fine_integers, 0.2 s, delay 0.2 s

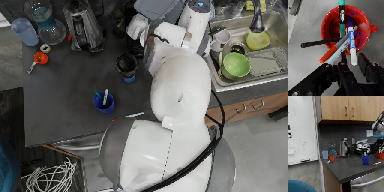R 492 -226 114, -10 11 -99, 92 39 -5, 27. Camera 99 -11 932, 36 -8 -93, -20 -98 1
49151,-22603,11424,-16592,-24915,-544,2719

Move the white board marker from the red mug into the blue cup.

49803,-22765,10116,-16715,-24903,-679,2680
